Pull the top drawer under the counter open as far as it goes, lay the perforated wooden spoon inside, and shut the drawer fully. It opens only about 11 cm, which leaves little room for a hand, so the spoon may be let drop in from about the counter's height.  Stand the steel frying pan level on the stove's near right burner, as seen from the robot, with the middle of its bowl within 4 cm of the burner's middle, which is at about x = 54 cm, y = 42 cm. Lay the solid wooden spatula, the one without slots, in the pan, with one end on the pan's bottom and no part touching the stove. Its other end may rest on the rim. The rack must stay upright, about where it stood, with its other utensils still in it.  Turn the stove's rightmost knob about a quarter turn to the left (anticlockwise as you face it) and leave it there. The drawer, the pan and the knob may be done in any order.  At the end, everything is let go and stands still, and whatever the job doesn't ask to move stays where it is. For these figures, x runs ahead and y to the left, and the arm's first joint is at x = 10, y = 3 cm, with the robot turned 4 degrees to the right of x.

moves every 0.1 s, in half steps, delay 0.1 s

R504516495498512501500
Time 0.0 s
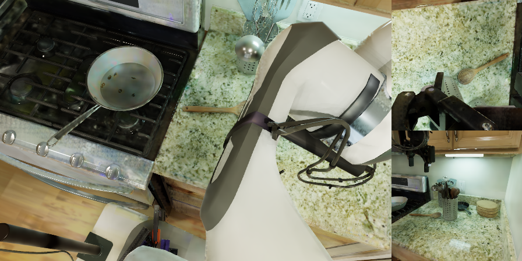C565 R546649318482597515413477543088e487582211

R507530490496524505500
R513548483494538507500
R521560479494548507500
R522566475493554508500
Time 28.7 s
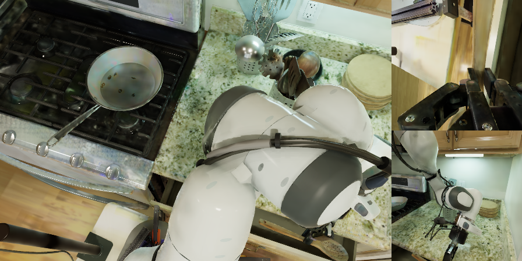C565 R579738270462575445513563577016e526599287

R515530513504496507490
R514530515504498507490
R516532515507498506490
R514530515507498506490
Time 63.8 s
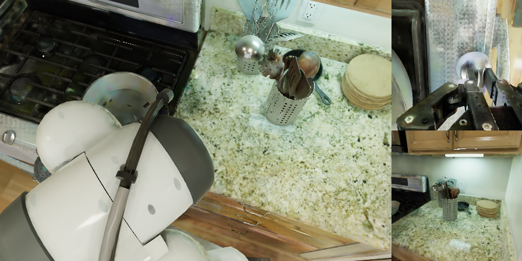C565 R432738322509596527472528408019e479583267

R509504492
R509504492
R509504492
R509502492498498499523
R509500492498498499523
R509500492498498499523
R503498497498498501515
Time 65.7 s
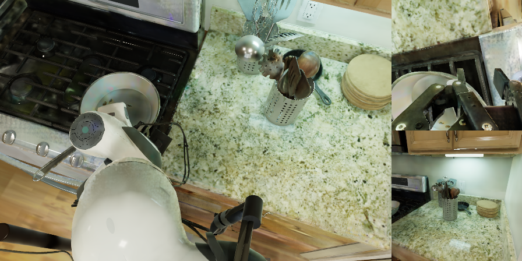C565 R460712332509596528443528422042e494577234

R577460529505522512500
R564466525504516509500
R566466525505516510500
R567464526505514512500
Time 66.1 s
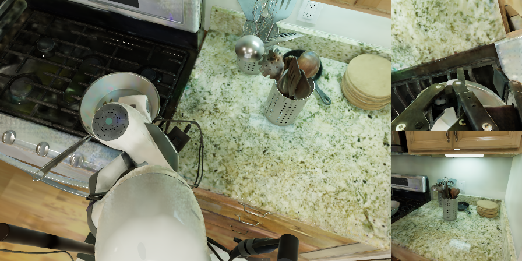C565 R470707335508595529434526429042e497577229

R579460529504516514500
R564466525503512511500
R566466523504510509500
R570464525505508510500
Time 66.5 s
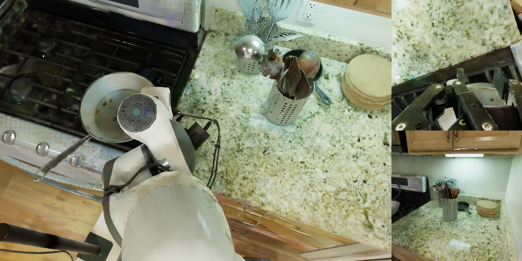C565 R480703338505595530428524435042e500578224

R581460528505510512500
R568466524504508509500
R570464525504506509500
R571460527505504510500e534510483
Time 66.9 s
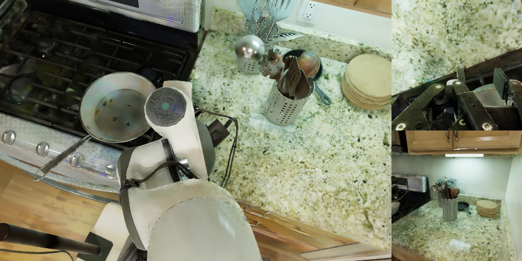C565 R491699340503595532424522439042e503579220

R584454533505504510500e536510483
R568460530504504507500
R568458530504502507500
R570458531504502507500
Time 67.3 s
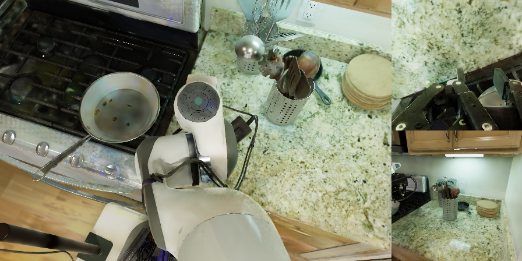C565 R501694342500594534421520442042e507581216

R582454532504502509500
R569460528502502507500
R571458529502502509500
R575458528502502509500
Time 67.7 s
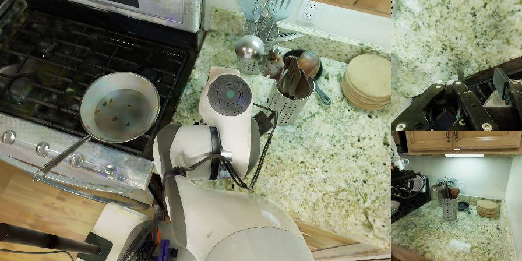C565 R512689344497594535420519444042e510582214

R585454531504502509500
R569462528504502507500
R571460527502504507495
R576458526502504509495
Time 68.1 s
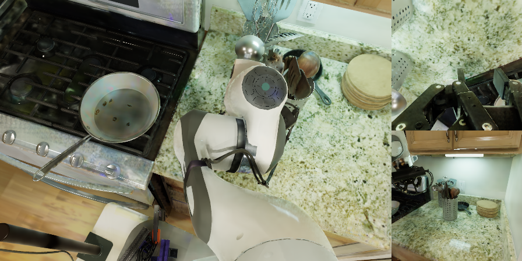C565 R522684346495593537418517446041e512583212

R588452528502506509500
R574460526502504507500
R576458526502506507500
R578458525502508509500
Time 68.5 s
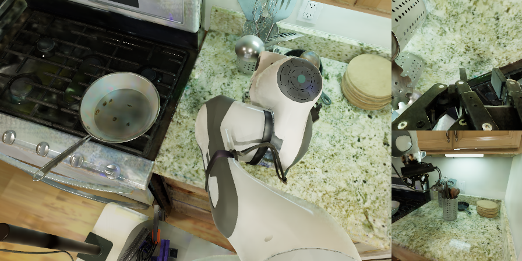C565 R532679347493592538416515448037e514584211

R590452526502510509500
R578460525500508506500
R583460524500510506500
R586462525498512506500
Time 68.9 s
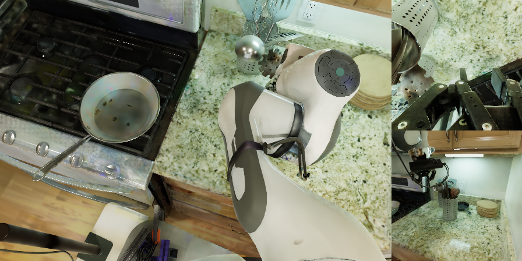C565 R542673347491591539413512453037e515584211

R598458527498514508500
R584468527496510505500
R590468528496512505500
R588470528497514503500
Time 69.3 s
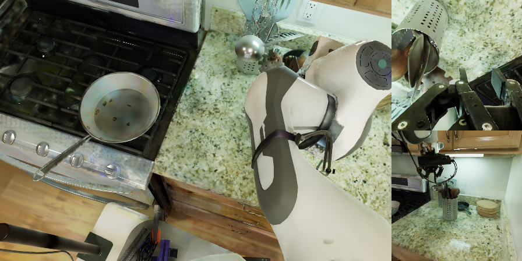C565 R552667348489591540410507458037e517584213

R590472528497514503500
R584474527498514501500
R572478525496510501500
R563488527496510501500
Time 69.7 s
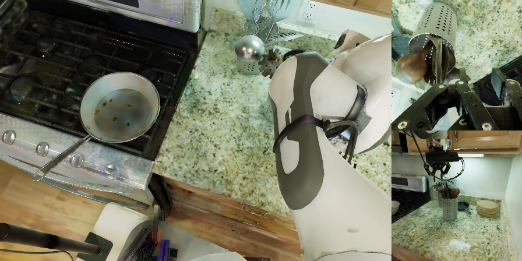C565 R561664349489591541407504464037e518583216

R556494529496508499500
R554500530496508499500
R550502529497506497500
R548500527499506498500
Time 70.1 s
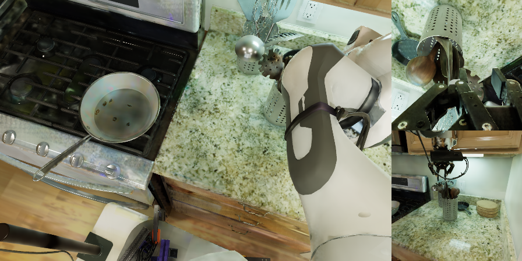C565 R566663350488591540405502468037e518583219

R547500526499506498500
R547498526499506498500
R545498526499506498500
R539496522
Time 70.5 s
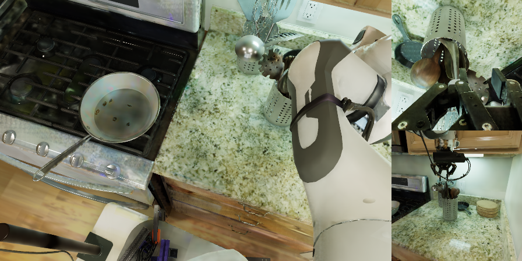C565 R568664351488591540405500470037e519582222

R536494521
R532492520
R530492519
R528492519
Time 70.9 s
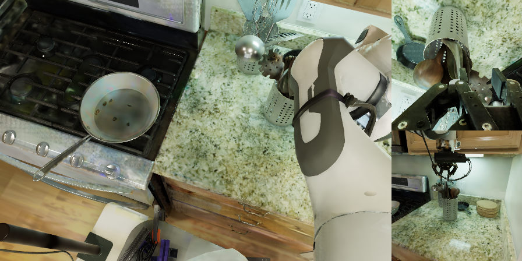C565 R569664352488591540404500471037e519582224

R528494517
R525496516
R518498511
R510500507
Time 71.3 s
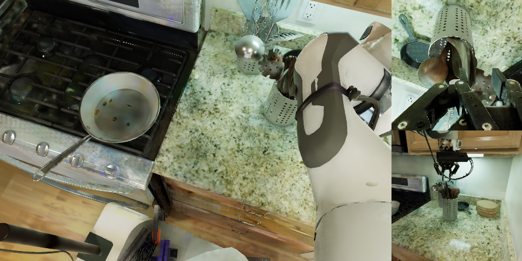C565 R572664353489591540404501472037e519581226

R503500503
hold
hold
R497498497
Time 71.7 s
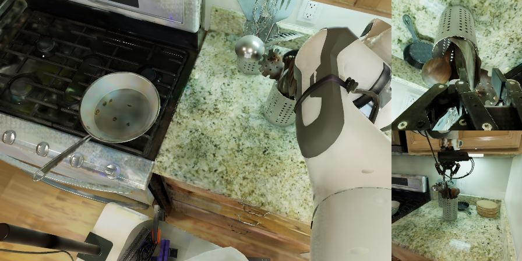C565 R573664354491592539404502472037e518581228

R497498497
R497498497
R497498497
R497498497
R497500497
R497500497
R497502497
R497504497
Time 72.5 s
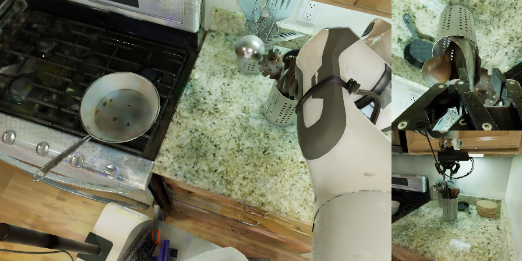C565 R573663354490591540404502472037e518581228

R497504497
R499504498
R499502498
hold
hold
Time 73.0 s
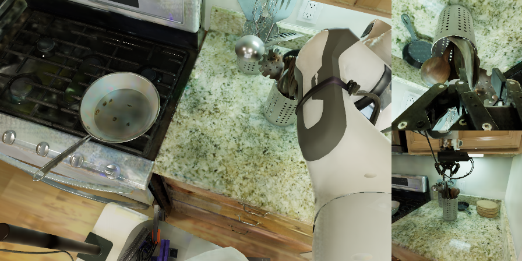C565 R573664354490591540404501472037e518581228

hold
R500522508
R496542515
R495562526501500498494
R496572536501500496494
R500564537499502496494
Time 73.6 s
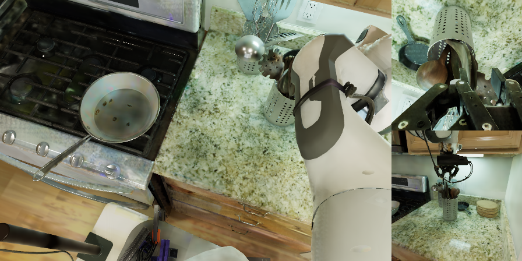C565 R571669354488591540404500471033e519581229

R503554534
R508540529
R509534528
R510522522
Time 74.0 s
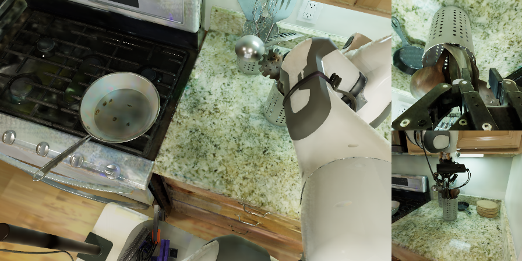C565 R570677358488591539404500471030e519580235

R511514518
R511506514502500494470
R511500512503500497470
R511496512503502497473
